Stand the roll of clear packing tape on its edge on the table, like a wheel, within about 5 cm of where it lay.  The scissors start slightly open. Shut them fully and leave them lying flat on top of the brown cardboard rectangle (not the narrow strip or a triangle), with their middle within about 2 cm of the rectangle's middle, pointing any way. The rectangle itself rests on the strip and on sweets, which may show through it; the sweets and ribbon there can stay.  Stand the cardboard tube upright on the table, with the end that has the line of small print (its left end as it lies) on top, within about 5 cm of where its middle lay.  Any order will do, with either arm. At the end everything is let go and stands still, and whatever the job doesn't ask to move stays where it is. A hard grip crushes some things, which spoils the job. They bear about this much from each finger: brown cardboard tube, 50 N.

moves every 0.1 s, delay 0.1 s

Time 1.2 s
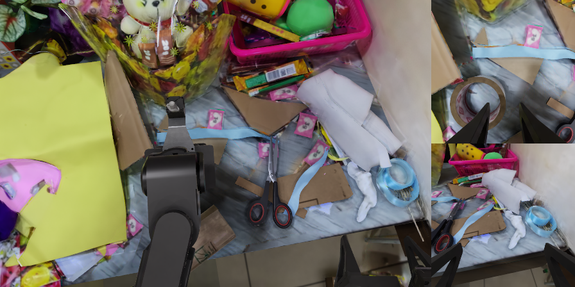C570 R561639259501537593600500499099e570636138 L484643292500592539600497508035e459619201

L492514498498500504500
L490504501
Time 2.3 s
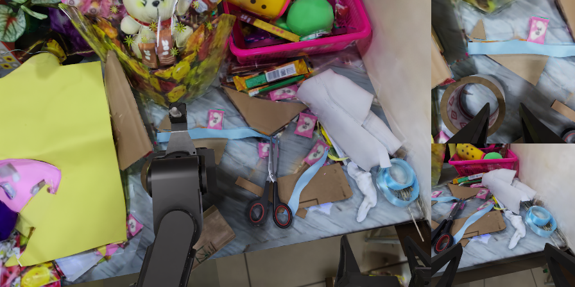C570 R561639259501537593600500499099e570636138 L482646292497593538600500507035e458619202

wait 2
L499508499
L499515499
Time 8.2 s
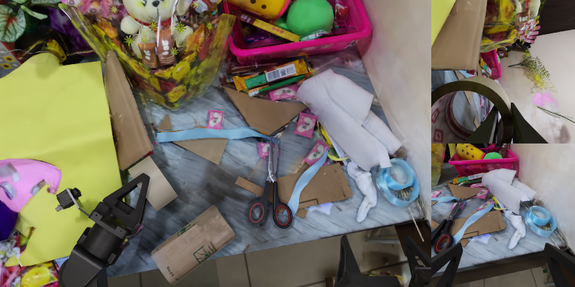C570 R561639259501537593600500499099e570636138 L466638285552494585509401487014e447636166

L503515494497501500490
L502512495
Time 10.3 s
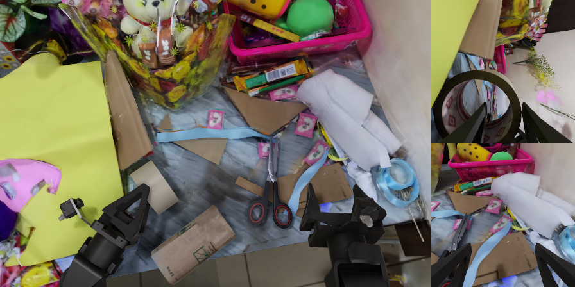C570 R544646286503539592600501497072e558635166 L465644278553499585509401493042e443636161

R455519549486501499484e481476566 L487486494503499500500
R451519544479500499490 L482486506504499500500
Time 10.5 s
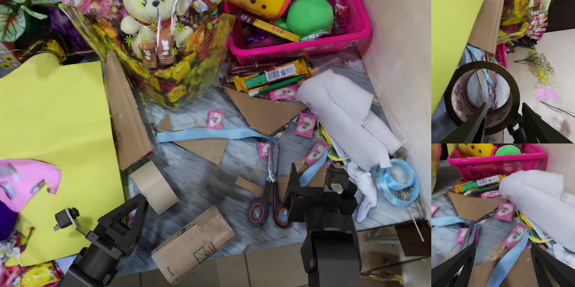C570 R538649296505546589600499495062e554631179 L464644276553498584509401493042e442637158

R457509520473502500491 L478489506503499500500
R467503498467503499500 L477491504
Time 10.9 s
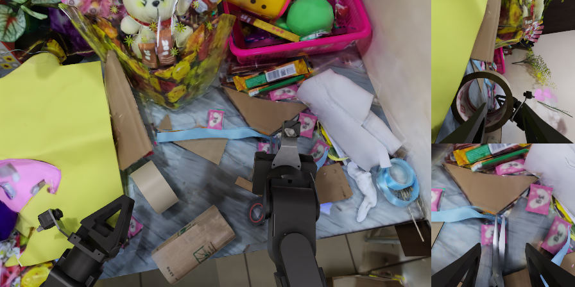C570 R525654295509582557599497489053e547622195 L457642276553497585509401491042e439636158

R495486478472502497500 L497494503
R502489479472504497500 L498494503
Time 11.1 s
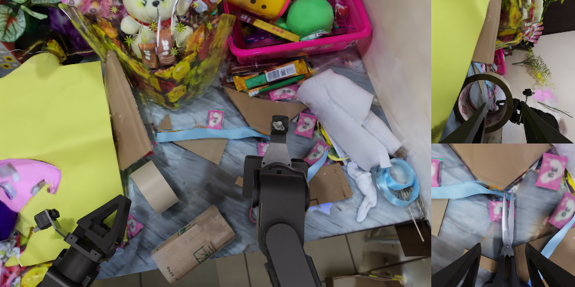C570 R522651289509593537599494490053e547619200 L457642276553497585509401491042e438636158

R503505489483503497500 L497494503
R501518499494501498500 L497494503
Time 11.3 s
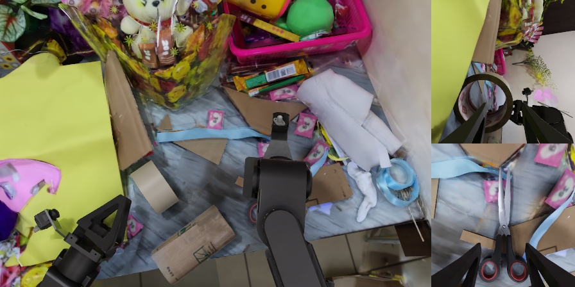C570 R523651287512596524599491488053e547616203 L457642276553497585509401491042e438636158

R500519496496500499500e504497504 L498494503
R498510496497500500500e504497503 L499495503
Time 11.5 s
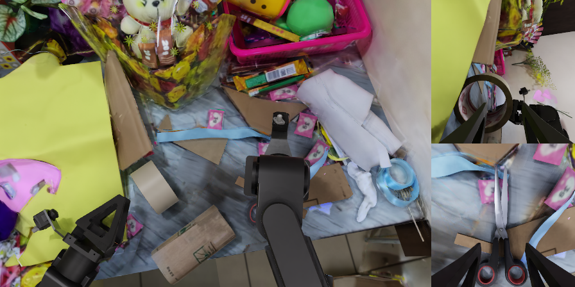C570 R523655286511597520599491488053e547615204 L456642276553497585509401491042e438636158

L500495503
R505499502 L500496502
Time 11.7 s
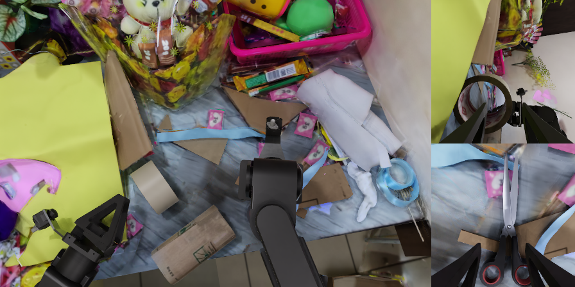C570 R521655285511597520599491489053e547615204 L456642276553497585509401490042e438636158

R506499502 L501498501
R506499503
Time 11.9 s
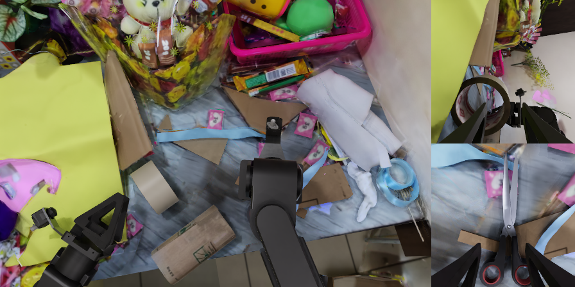C570 R522655285511597520599491489053e547615204 L456641276553496585509401490042e438636159

R505499503
R502498502
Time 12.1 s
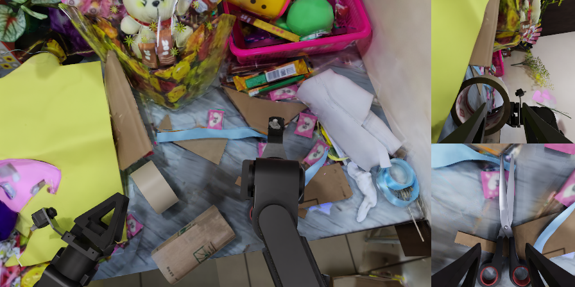C570 R523656286512597520599490489053e547615204 L456641276553496585509401490042e438636159

hold
hold
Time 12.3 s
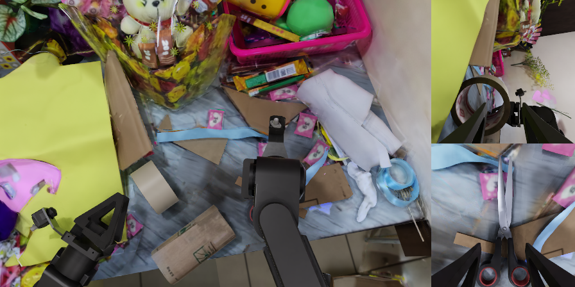C570 R523655286512597520599490488053e547615205 L456641276553496585509401490042e438636159

hold
R502506500
R504512499
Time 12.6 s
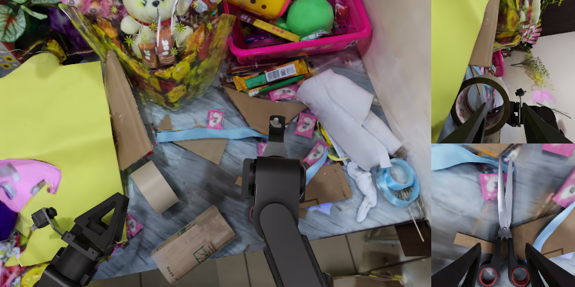C570 R523655286512597521599490488053e547615205 L456641277553496585509401490042e438636159

R504516497
R502518496
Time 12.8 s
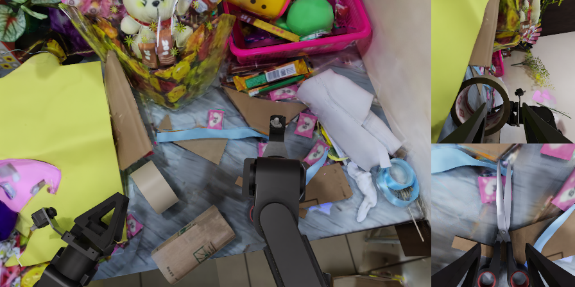C570 R524657287513597522599489488053e548615205 L456641277553496585509401490042e438636159

R500515495e505500501
R499510494e505500501
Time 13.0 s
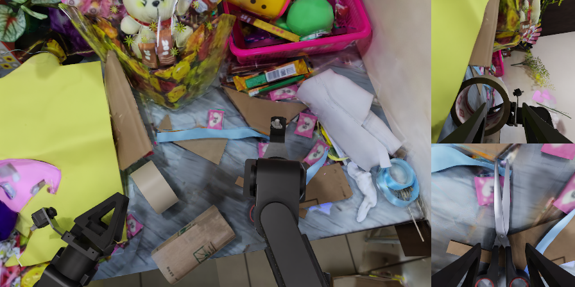C570 R523660286511597521599492488053e548615205 L456641277553496585509401490042e438636159

R502504497
R500502498
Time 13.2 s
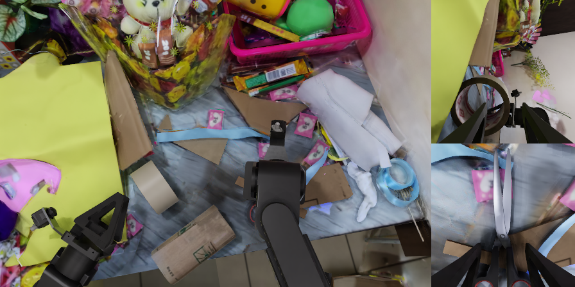C570 R524660286512597520599490488053e549615205 L456641277553496585509401490042e438636159

R498502498
R498502498500500500493
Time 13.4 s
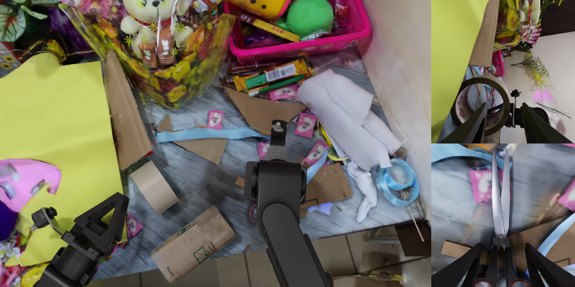C570 R524660286512597520599490488053e549615205 L456641277553496585509401490042e438636159

R498502498500500500493
R498502498
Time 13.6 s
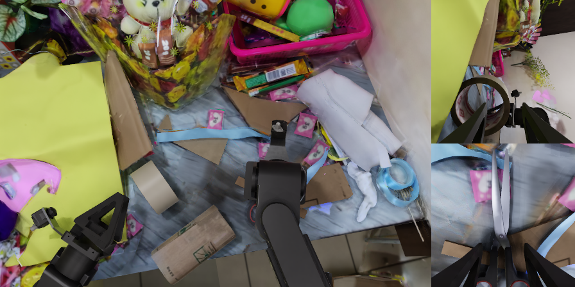C570 R524660286512597521599490488046e549615205 L456641277553496585509401490042e438636159

R498501499
hold
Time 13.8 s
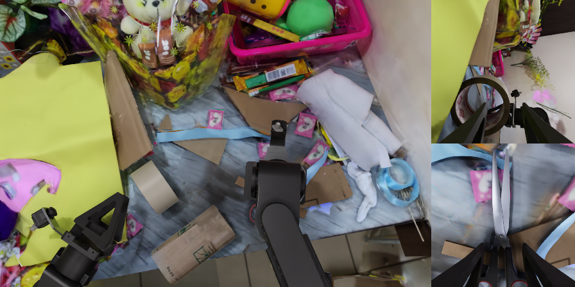C570 R524660286512597521599490488046e549615205 L456641277553496585509401490042e438636159

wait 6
R500501499500500500469
R500500499500500500469
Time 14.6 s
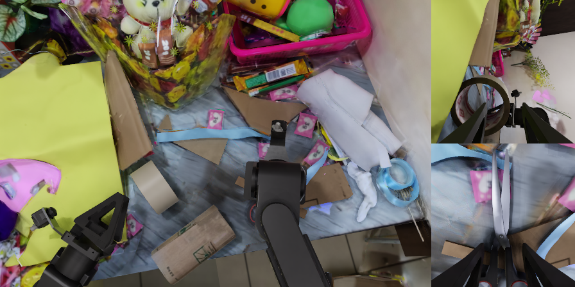C570 R524660286512597521599490488034e549615205 L456641277553496585509401490042e438636159

R500500500500500500482
R500500500500500500486
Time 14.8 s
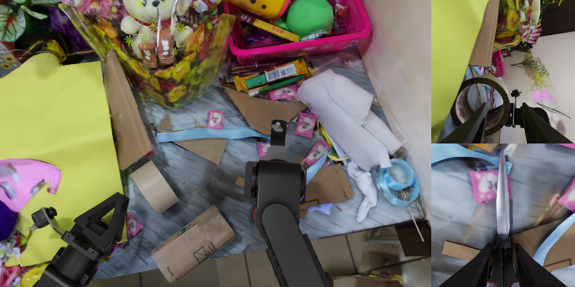C570 R524660286512597521599490488029e549615205 L456641277553496585509401490042e438636159

R500500500499500500486
R500500500500500500486
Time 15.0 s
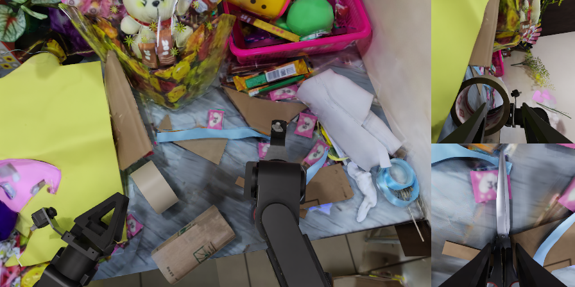C570 R524660286512597521599490488029e549615205 L456641277553496585509401490042e438636159

R501492501
R502485502
R503478506
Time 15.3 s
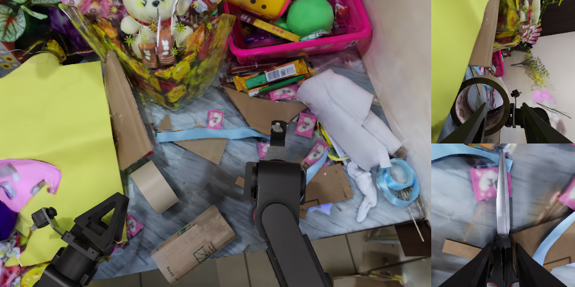C570 R524659285512598519599491488029e549615205 L456641277553496585509401490042e438636159

R506477507
R507482508e511493508
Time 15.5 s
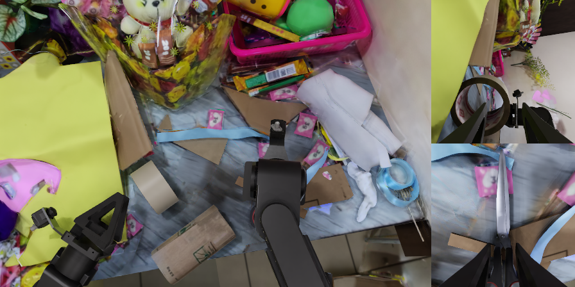C570 R524657285511598518599491488029e550614205 L456641277553496585509401490042e438636159

R506486509e510493508
R505490507
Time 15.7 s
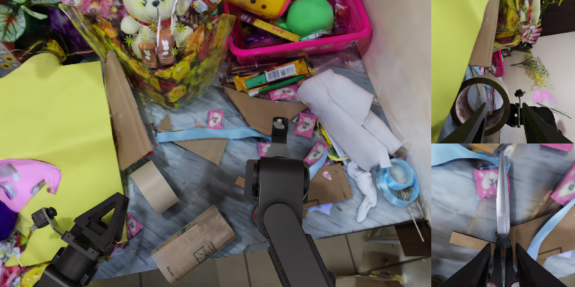C570 R524655285512597519599490488029e551614206 L456641277553496585509401490042e438636159

R503492505
R503492505
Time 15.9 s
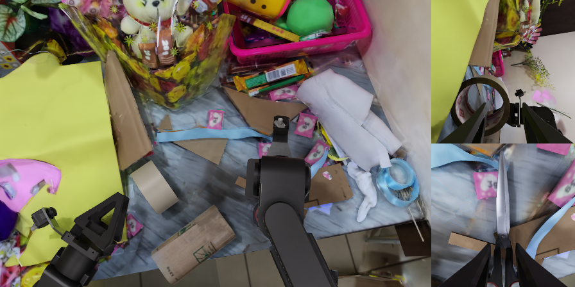C570 R524655285512597519599490488029e552614206 L456641277553496585509401490042e438636159

R503492505
R503494505
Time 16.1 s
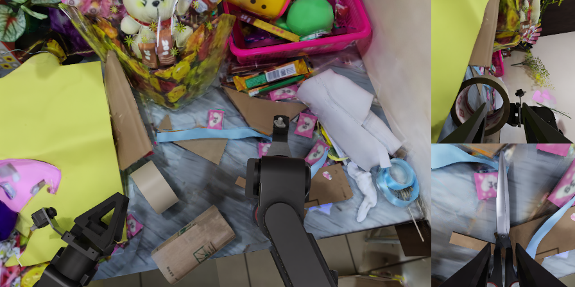C570 R525655286512597520599490488029e552613207 L456641277553496585509401490042e438636159

R502496504
R501498501
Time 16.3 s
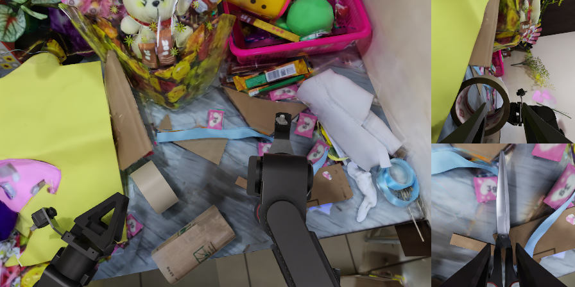C570 R525653287512597521599490488029e552613207 L456641277553496585509401490042e438636159

hold
hold
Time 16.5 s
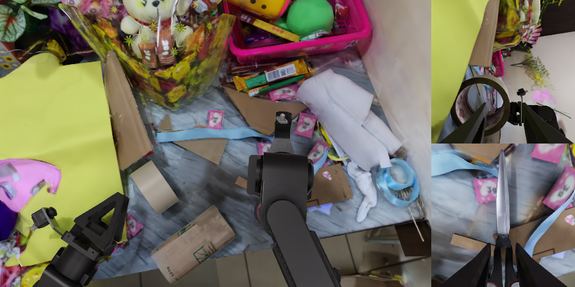C570 R525653287512597521599490488029e552613207 L456641277553496585509401490042e438636159

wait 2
R503500507500507500490
R507498515501514501490
R511497516500522502490
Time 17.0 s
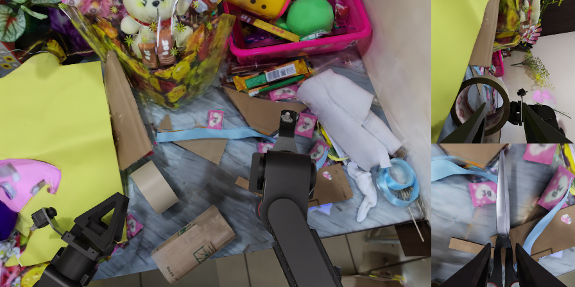C570 R529652290515597521597490478029e552611209 L456641277553496585509401490042e438636159

R510498511500527503490
R510504495500528503490
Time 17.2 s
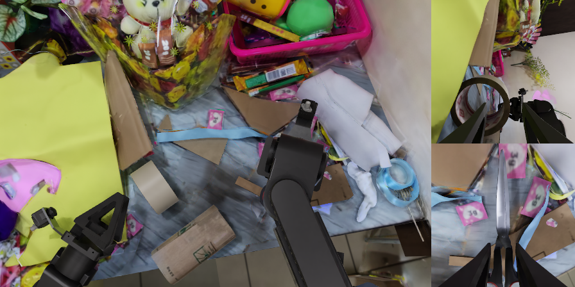C570 R533650293517596521590493458029e550608212 L456641277553496585509401490042e438636159

R514507482499528503490e498501499
R515509475500527503490e505508493
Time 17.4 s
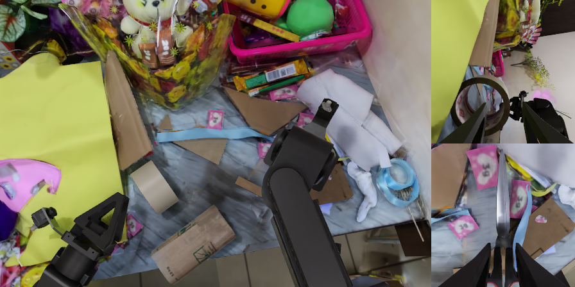C570 R536650291519597517578495438029e549606213 L456641277553496585509401490042e438636159

R518507475501525502490
R516516480501518501490
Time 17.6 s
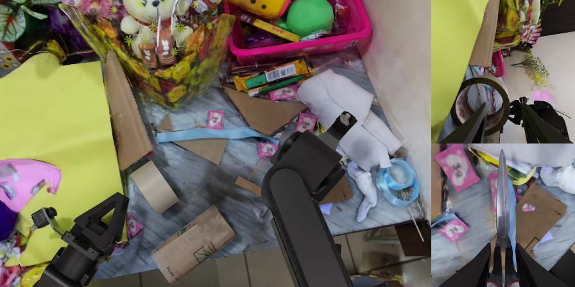C570 R539649287521597515565498424029e549607212 L456641277553496585509401490042e438636159

R509525485499510501490
R500526487497504502490
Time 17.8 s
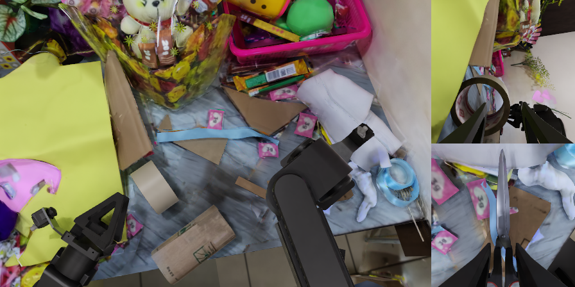C570 R543651286523596516559499419029e550609211 L456641277553496585509401490042e438636159

R496524490497501501490
R492521489496500502490
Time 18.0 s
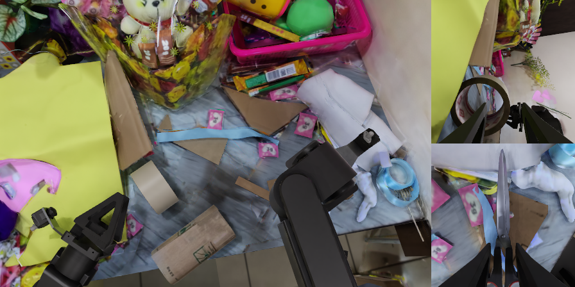C570 R545653286524596517558500418029e550609210 L456641277553496585509401490042e438636159

R489517488496499502490
R490513490497499502490
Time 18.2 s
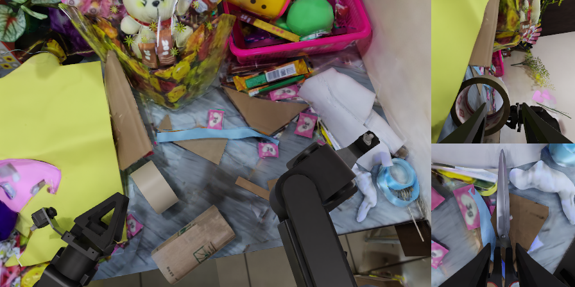C570 R545654285524596516557499418029e550610210 L456641277553496585509401490042e438636159

R490513490497499502490e498503497
R490512491497499502490
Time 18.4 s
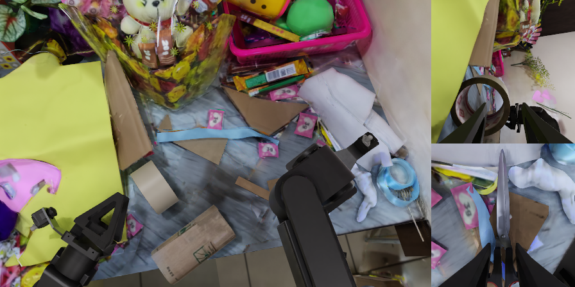C570 R543655285521597515557500418029e550610210 L456641277553496585509401490042e438636159

R495509493497499500490
R497507494
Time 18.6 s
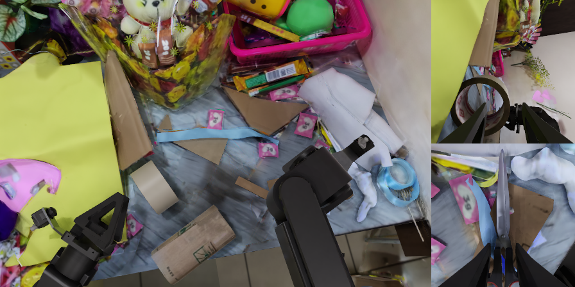C570 R543656284521597514558499418029e550610210 L456641277553496585509401490042e438636159

R498506496
R497504497
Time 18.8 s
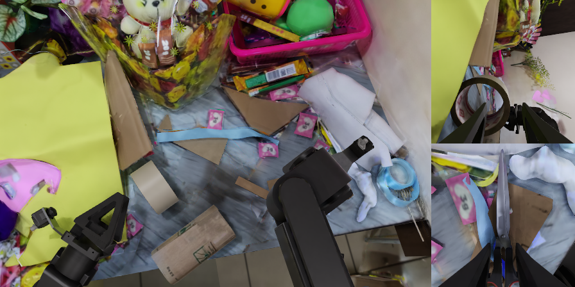C570 R543657284522597513558498418029e549610210 L456641277553496585509401490042e438636159

R496503498
R497501499
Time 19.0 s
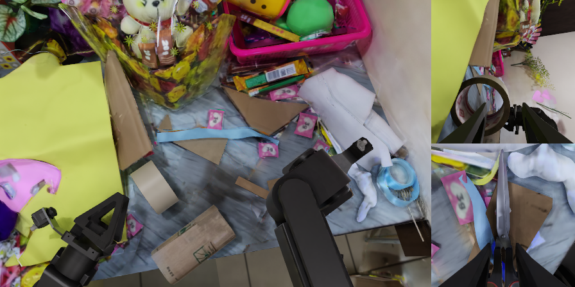C570 R543657283522597513558498418029e549610210 L456641277553496585509401490042e438636159

R497501499
hold
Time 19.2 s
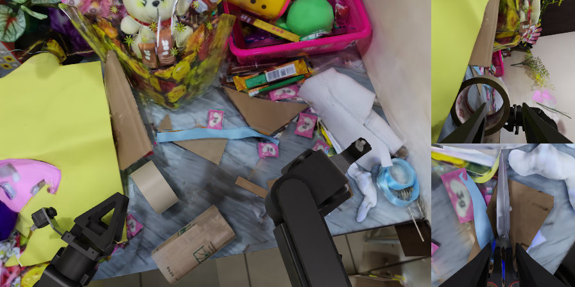C570 R542657283522597513558498418029e549610210 L456641277553496585509401490042e438636159

hold
hold
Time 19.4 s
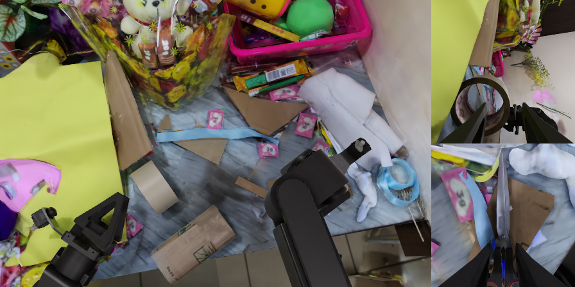C570 R542657283521597513558498418029e549610210 L456641277553496585509401490042e438636159

hold
R500500500500500500529
R500500500500500500529
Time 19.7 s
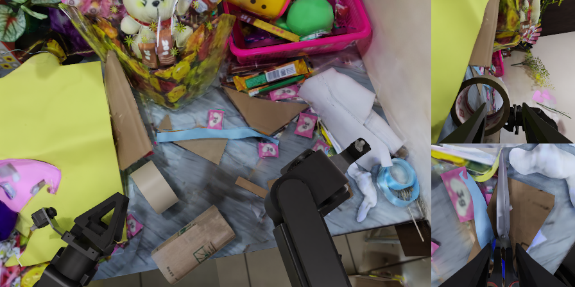C570 R542657283521597513558498418035e549610210 L456641277553496585509401490042e438636159

R500500500500500500523
R500500500500500500505
